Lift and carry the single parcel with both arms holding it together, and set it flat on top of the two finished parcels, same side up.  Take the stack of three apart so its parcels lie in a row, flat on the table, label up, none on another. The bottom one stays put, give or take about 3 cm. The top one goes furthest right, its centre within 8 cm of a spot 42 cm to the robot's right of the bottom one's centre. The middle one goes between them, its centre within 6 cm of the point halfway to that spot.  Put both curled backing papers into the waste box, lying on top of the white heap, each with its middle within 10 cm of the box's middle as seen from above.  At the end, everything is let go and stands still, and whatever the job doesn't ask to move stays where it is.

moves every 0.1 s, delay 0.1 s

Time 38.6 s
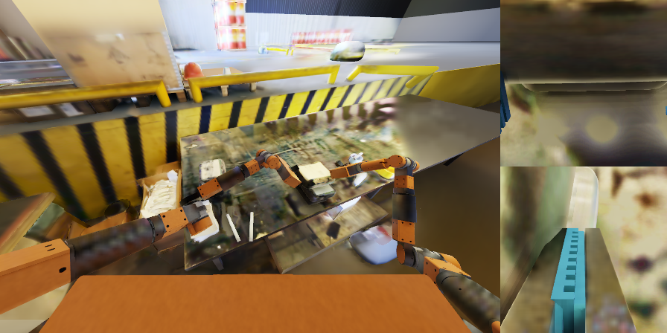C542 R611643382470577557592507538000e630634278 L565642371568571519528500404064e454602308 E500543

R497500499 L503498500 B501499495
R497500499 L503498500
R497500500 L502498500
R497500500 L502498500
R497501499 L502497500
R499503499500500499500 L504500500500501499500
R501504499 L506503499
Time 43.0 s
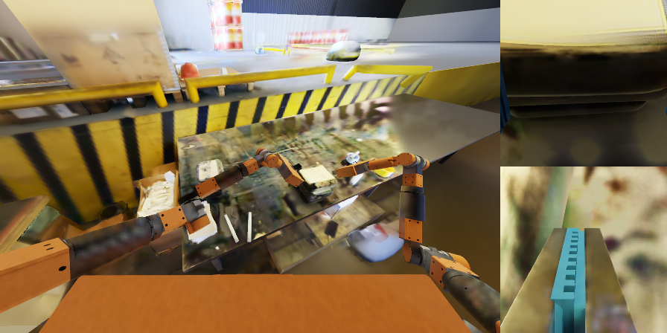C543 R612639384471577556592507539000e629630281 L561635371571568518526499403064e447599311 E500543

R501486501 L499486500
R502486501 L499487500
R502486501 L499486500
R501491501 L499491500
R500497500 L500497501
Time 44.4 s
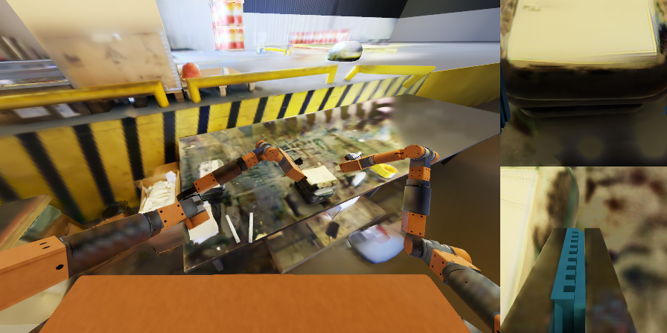C542 R617633383471577556592506539000e634628283 L564629369571568519526500403064e450598311 E500543

B507517516
B507517516
B507517515
B507517515
B507517515
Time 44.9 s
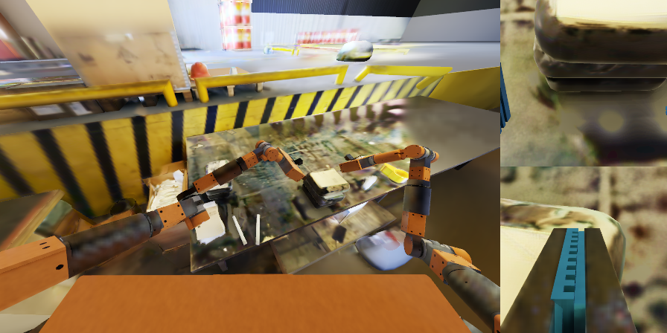C542 R611630388470577556592506540000e630626289 L559626375571568519527500404064e446595315 E500543

B507517515
B510513511
B513508506
B516504502
B518502500
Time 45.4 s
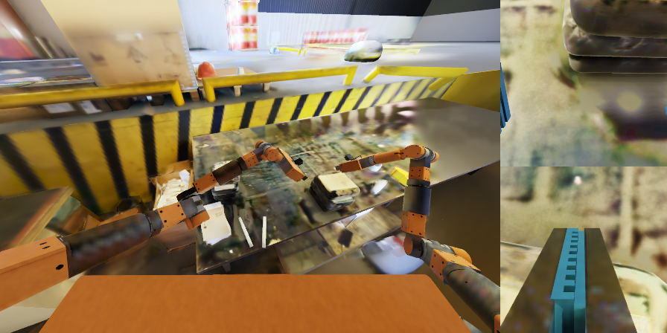C542 R615628389471577557592506538000e632623289 L562624376571568518525500403064e448593318 E500543

B518501499
B518500498
B513500498
B509500499
hold
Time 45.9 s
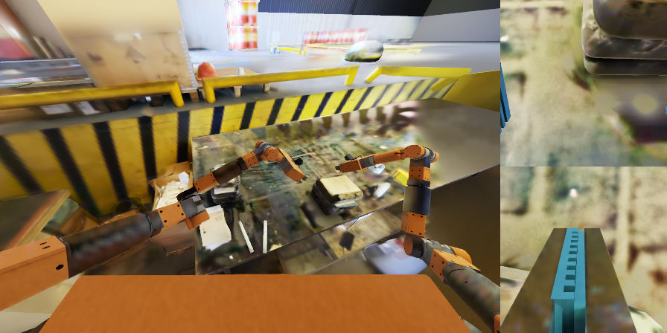C542 R615631390471577556592506539000e633627290 L563627376571568519526500403064e449597318 E500543

hold
hold
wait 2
L492503503e494504501
L470508511497500499500e478510505
L441513521493499498500e458517508
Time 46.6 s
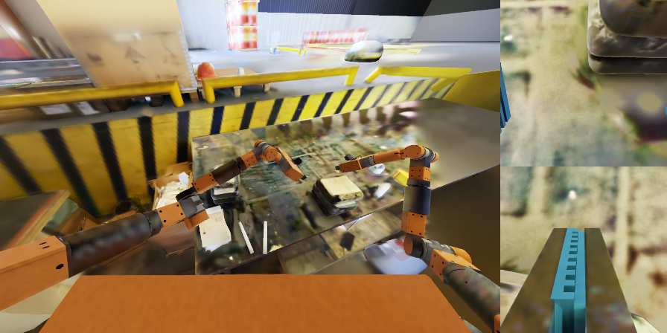C542 R614630389471577557592506539000e632625289 L559626377571568518525499403064e444596318 E500543

L414514529492498497500e440521509
L394511530493498496500e425523506
L379503528495498496500e415521500
L372493521499499495500e411517494
L374484511502500495500e412512487
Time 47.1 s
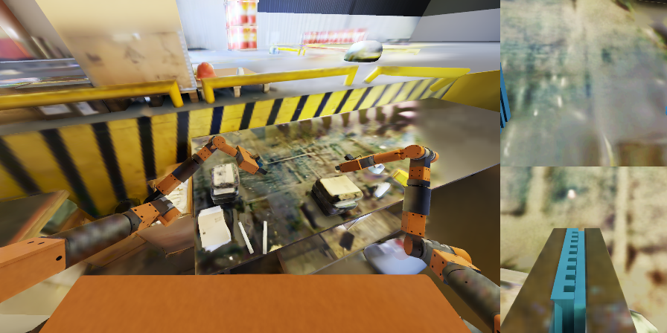C542 R614630389471577557592506539000e632625289 L509629389576564511525486404064e411605320 E500543

L384480502504501496500e420506483
L402477495506501498500e433501481
L426480492506501499500e449498483
L456488494504501500500e470498489
L483496498e489499496
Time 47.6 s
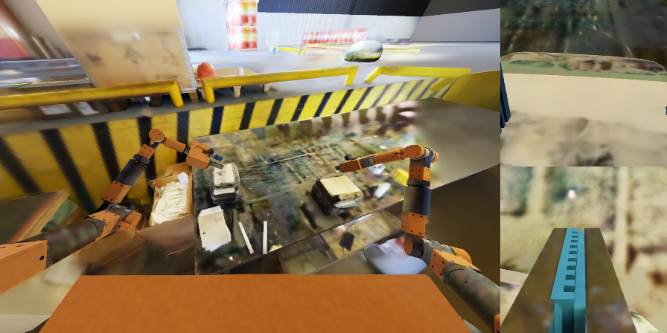C542 R614630389471577556592506539000e632625289 L459618389580559514523493403064e376608313 E500543

L497499500
hold
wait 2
L489509498501501500500e494505493
L465528493504502499500e479515479
L448542489506502500500e469521467
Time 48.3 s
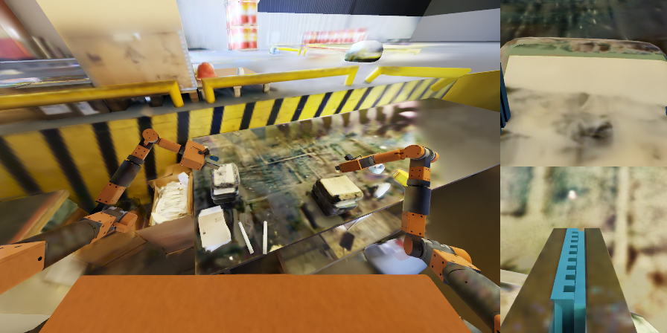C542 R615630388471577557592506539000e632625289 L454620388580558514520496402064e372609310 E500543

L455536489504501501500e474516471
L479516494e488507487
L495504498
hold
hold
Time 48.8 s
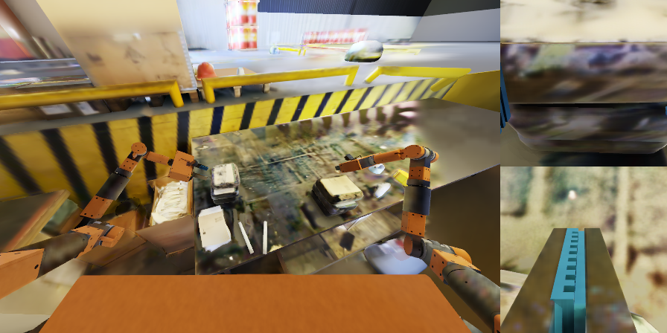C542 R614630389471577557592506539000e629625290 L439632384580558515519500402064e363614301 E500543

hold
R486503503e491503504
R450508507499500499500e466509513
R406509509498500498500e437513521
R377500507501499498500e418512523
R374486501504500499500e413508518
R391478494505500501500e423502511
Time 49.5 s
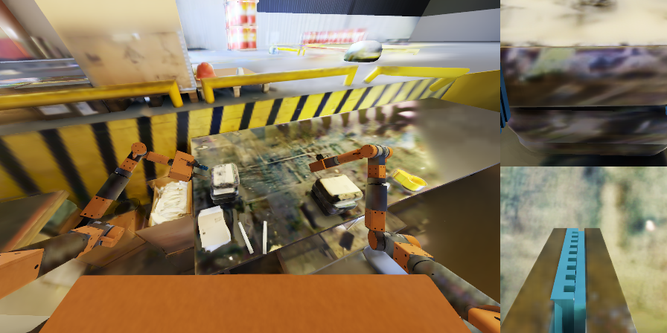C542 R575631392474578557593504537000e607630296 L439632384580558515519500402064e363614301 E500543

R429481493504500501500e449499505
R471491496e479499502
R494498499
hold
hold
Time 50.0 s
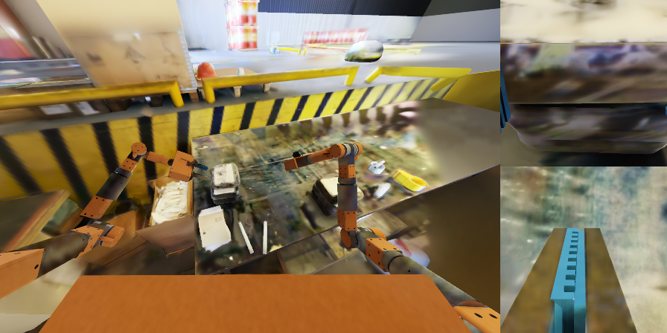C542 R550625390474575560593503537000e585630299 L439632384580558515519500402064e363614301 E500543

hold
R487503504499501501500e490499500
R453511511499502502500e464497500
R411517513499502501500e435493497
R381516506499501500500e417486492
R371508495502499498500e415481486
R386500487504497497500e429480483
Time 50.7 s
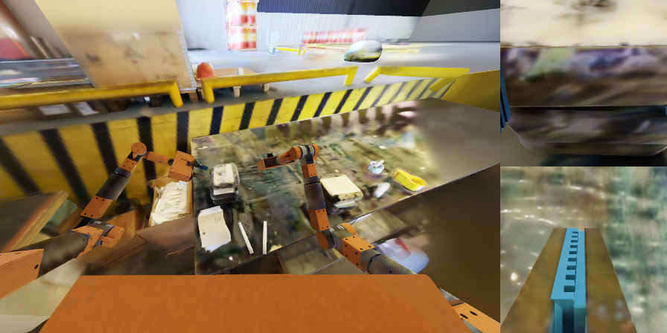C542 R514632396477575562595503531000e562626298 L439632384580558515519500402064e363614301 E500543

R425496486504497498500e455486486
R470498493e482495493
R493500498
hold
hold
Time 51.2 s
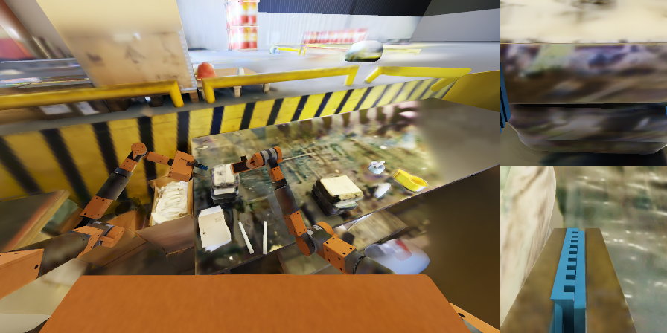C542 R488631392477573564594499534000e544621293 L439632384580558515519500402064e363614301 E500543

hold
R498506500 L499505501
R496511499 L498510501
R495513499 L498512500
R496513499 L499512500
R498512499e508504501 L500512500
R499511499e509504503 L500511500
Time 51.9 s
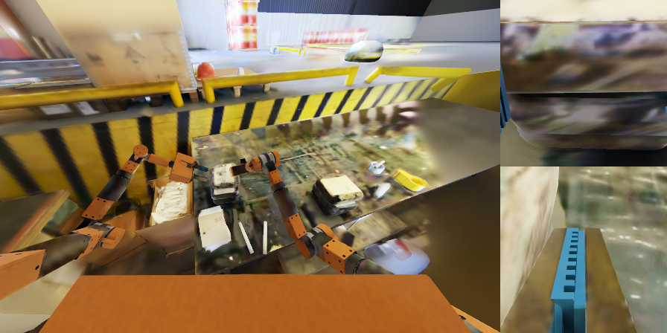C542 R486636392477573564594500534000e544623291 L438636385580558515519500402064e364615300 E500543

R501511500 L501510500
R500509500 L501509500
R500508500 L501508500
R499507500 L501507500
R497506499 L502506500
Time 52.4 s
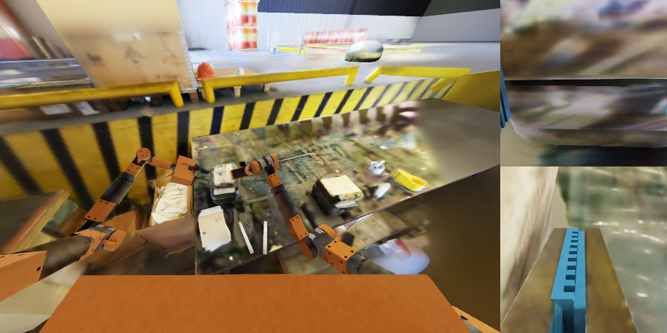C542 R486640392477573564594499534000e546624291 L439640385580558516519500402064e365617299 E500543

R497505499 L503506500
R497505499e505500504 L503505500
R498505499e506500505 L502505500
R498502500 L503503501
R497501500 L504502500
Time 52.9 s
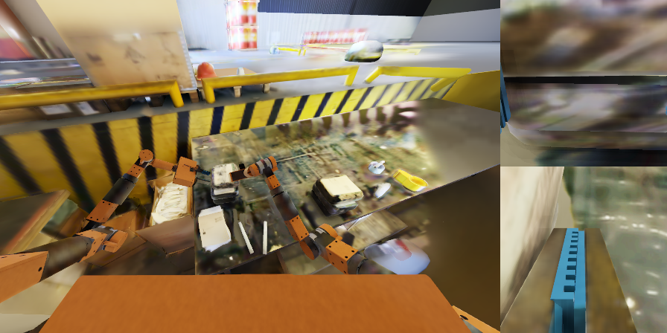C542 R484643391477573564594500534000e547625292 L440642385580558516519500402064e366618299 E500543

R496501500 L505501500
R495500499 L505500501
R495500499 L504501501
R495500499 L504501501
R496501499e503498504 L505501501
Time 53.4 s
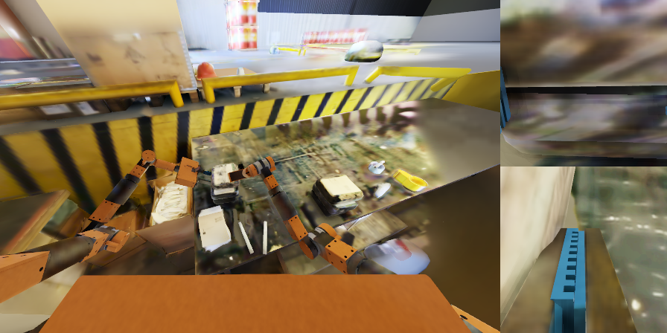C542 R483643391477573564594499534000e547624292 L442643385580558516519500402064e367618300 E500543

R496501499e504498505 L505501501
R496501499 L505501500
R497500499 L503501500
R498500499
R498500499
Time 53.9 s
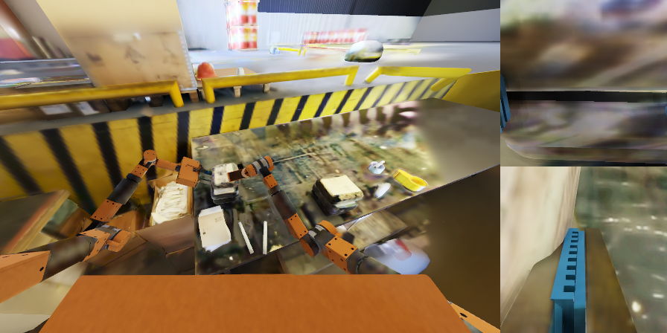C542 R483644392478573565594499533000e547624293 L443643386580558516519500402064e368618300 E500543

R498500499
R498500499
R498500499
R498499499
R498500499
R498500499
R498500499
R498500499
R498500499
R498499499
R498494499 L501494500
R498488499 L501488500
R497485499 L501486500
R498486500 L501487500
R498492500 L501493500
R498498499 L501498500
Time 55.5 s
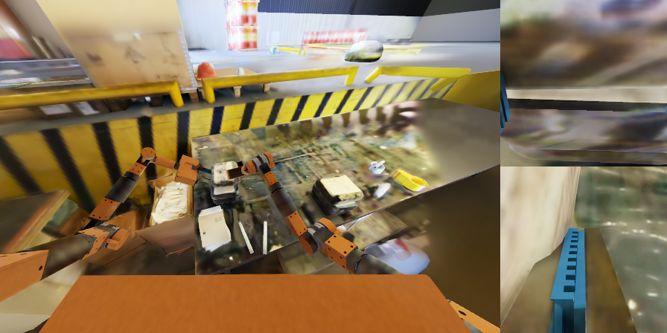C542 R483639391479574564595499533000e547622295 L443640386579559515519500402064e367617301 E500543

R498500499
R498499499
R498499499
R498500499
R498500499
R498499500
R498499500
R498499499
R498499499
R498500499
R498500499
R504500502 L507500501
R509499504 L513500503500499500500
R512500505500498500500 L515499503
R511500505 L514499502500499499500
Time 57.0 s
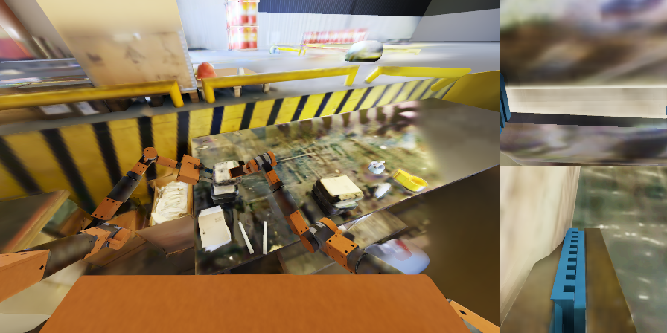C542 R485639393478574564594499533000e548622295 L445640386579559516520499402064e369617302 E500543

R511500505500498500500 L514499503500498499500
R511500505500497500500 L515500503
R512500506 L515500503500498500500
R512500505500498500500 L515500503
R511500505 L515500503500499500500
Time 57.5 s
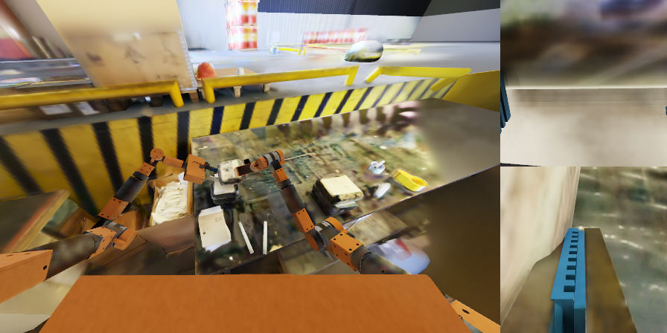C542 R492639396476574563593499537000e553623297 L452640388579559519524499403064e373619303 E500543

R512500505501498500500 L515499503500498500500
R511500505501497500500 L515499502
R511500505 L515500502500499499500
R512500505500498500500 L515500503500498499500
R512500505 L515499503
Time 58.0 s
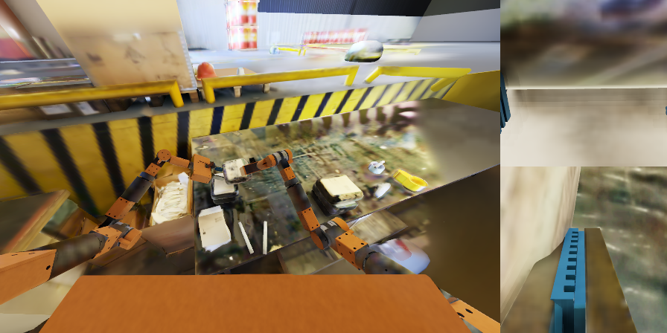C542 R499639398474573563592499540000e559625299 L459640390578559521527500404064e377620304 E500543

R512500505500498500500 L515500503500498500500
R511500505500497500500 L515500503
R512500506 L515499503500498499500
R512500505500498500500 L515499503
R511500505 L515499503500498500500
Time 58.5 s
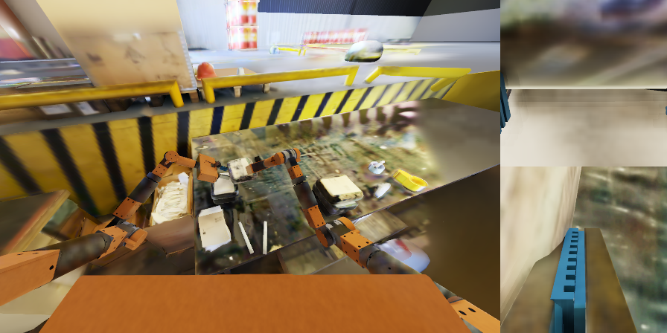C542 R505639401472574562590499543000e564625300 L466640391577559524530500405064e381621305 E500543

R511500505500498500500 L515500503
R511500505500497500500 L515500503500499500500
R512501505 L515500503500498499500
R512501506500498500500 L515499503
R511501505 L515500503500498500500
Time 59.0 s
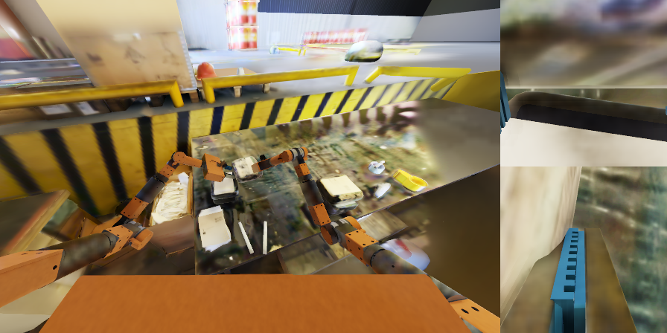C542 R512639404470574560589499546000e569625302 L473640393576559527533500406064e386622306 E500543

R512500505500498500500 L516500503
R511500505500497500500 L515500503500498499500
R510503505 L514502503
R510505505501498500500e504503498 L514504502499498500500
R510506504 L514505503
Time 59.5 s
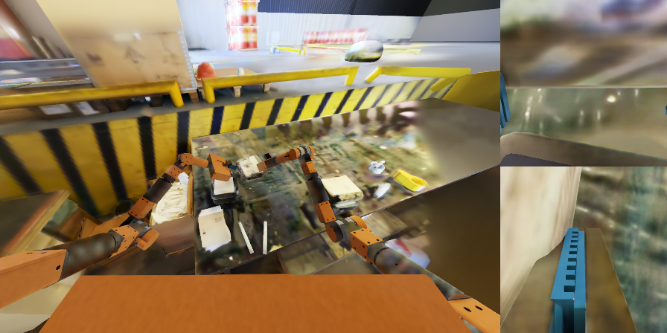C542 R518640408468573560587499549000e574625303 L480641395575559529536500407064e392622306 E500543

R510507504500498500500 L514505503500499499500
R511507504 L514505503501498499500
R511507504500498500500 L514505502
R510506505 L514506502499499500500
R510506504500498500500 L513505503499498500500
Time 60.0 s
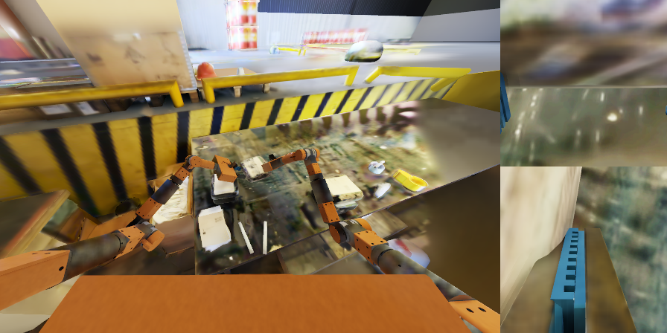C542 R525643410466573559586499551000e577626303 L487645397574559531539500408064e397624306 E500543

R510506504500497500500 L514504503
R510506505 L514505502500498499500
R510507505500498500500 L514506502
R510506504 L514506503500498500500
R511506504500498500500 L514506503
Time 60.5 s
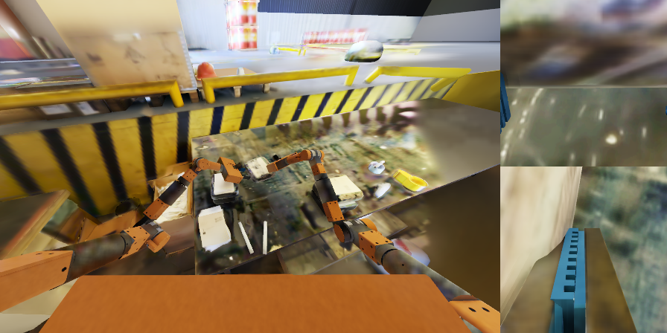C542 R531646413464573558584499554000e582626303 L493648398573559534542500409064e403624306 E500543

R510506504 L514505502500499499500
R510507504500498500500 L514505503500498499500
R510506504 L514505503
R510507505499498500500 L514505502499498500500
R510507505 L514505503
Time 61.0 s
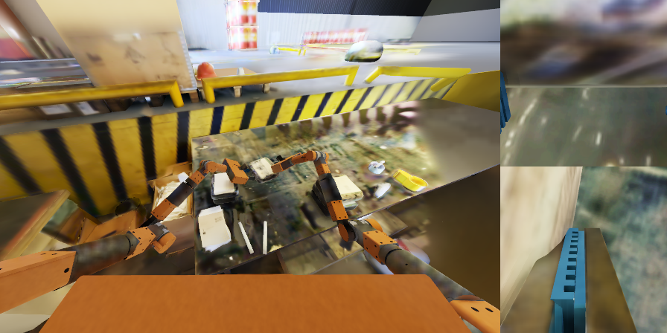C542 R537649415462573557583499556000e586626304 L499651400572559536544500410064e408625306 E500543

R510506504500498500500 L514505503500499499500
R510506504 L514505503501498499500
R510506505500498500500 L514505503
R510506505500497500500 L514505502499498499500
R510507504 L514505503
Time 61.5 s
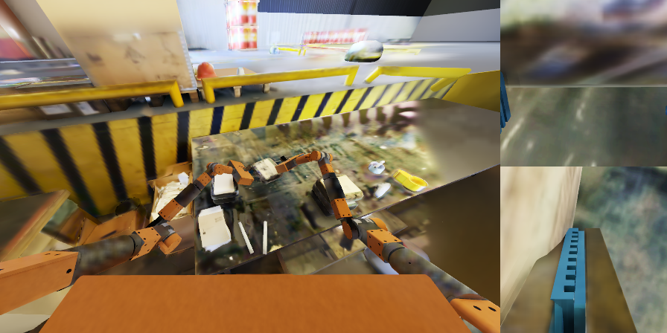C542 R543653418460573556581499559000e589625305 L506655401571559538547500412064e414625306 E500543

R509506504500498500500 L513504503500499500500
R509506504 L513504503500498500500
R510505504500498500500 L514504503
R510506504 L515505502500498499500
R510507505500498500500 L514505503
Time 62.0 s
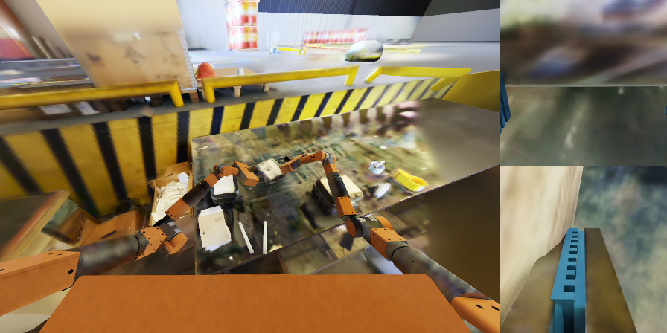C542 R548655421459573555579499561000e592624306 L512658403570559540550500413064e420624306 E500543

R510507504 L514505503500498500500
R510506504500498500500 L513505503
R510506505 L514504502500498499500
R509506504500498500500e499497503 L513504503
R509506504500497500500 L514504503
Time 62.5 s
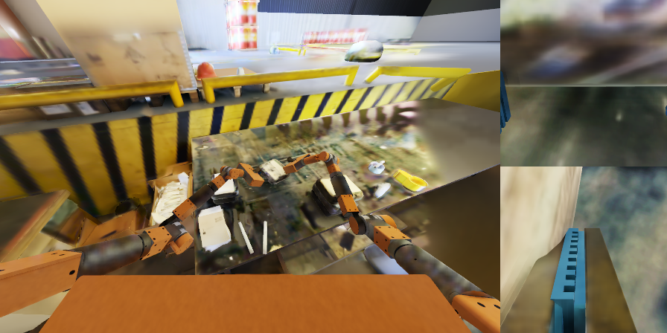C542 R554659423457573553577499563000e595622307 L519661404568559542552501415064e427622306 E500543

R508506504 L513505503500498500500
R510506505500498500500 L514504503
R510506504 L514504502
R509506504500498500500 L513504503500499499500
R508505504 L512503503500498500500
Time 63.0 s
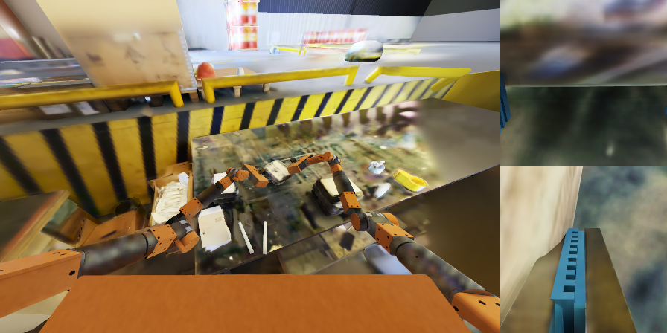C542 R560662426456573552575499566000e597620309 L525664406567559544554500416064e433620306 E500543

R505504503 L509502502
R504504502 L509501502
R505504502500498500500 L508502502500499499500
R505504502 L508502502
R504503502 L508502502
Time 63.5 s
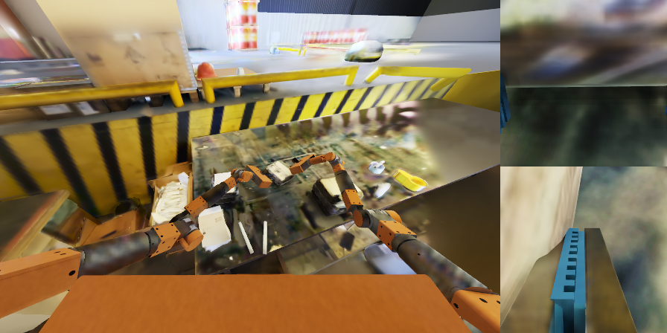C542 R564664427455573551574499567000e598617311 L529667407566560545556500417064e437617307 E500543

R503503502 L507501502501499500500
R503503502500498500500 L506501501
R502503501 L506501501
R502502501 L505501501
R502502501 L505500501
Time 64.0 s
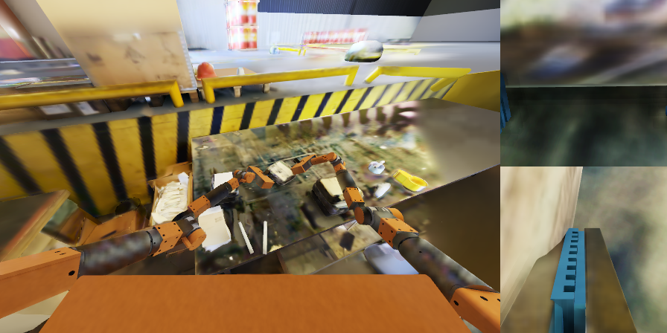C542 R566666428454573551573499568000e599615312 L532668407566559546557501418064e440615307 E500543

R500503500 L504501501
R499504499 L502502501
R499505500 L502503501e497498504
R499505500 L502503501500499500500e497498504
R499504499 L501503501
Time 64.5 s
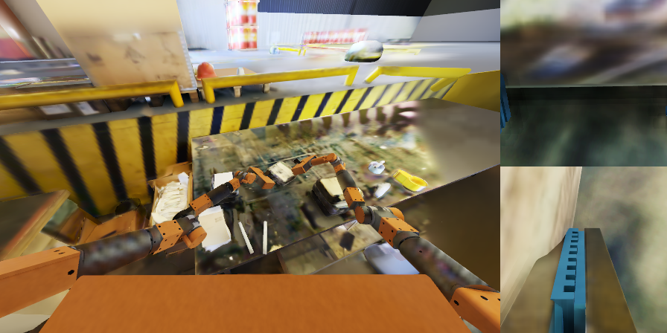C542 R567667429454573551573499568000e600615312 L533670408566559546557500418064e441614308 E500543

R499504499 L502502500
R499505500 L502502500
R499505500 L502503500
R499504499 L501502500
R498502499
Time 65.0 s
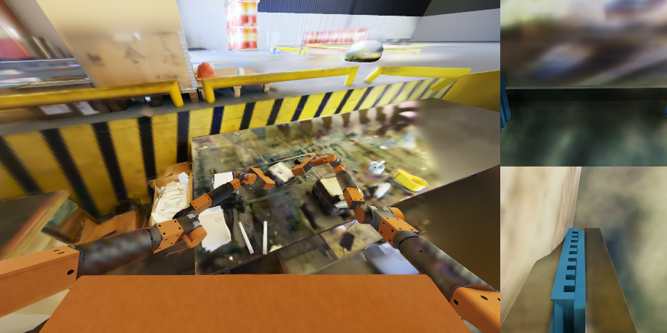C542 R568669429454573551573498568000e600615313 L533671408566559547558501418064e441613309 E500543

R497500499
R498501499
R498501499
R498501499
R498500499
R497500499
R498501499
R498501499
R498501499
R498501499
R497500499
R498501499
R503501502 L496500497
R507500506 L491500494
R507495506 L492496494
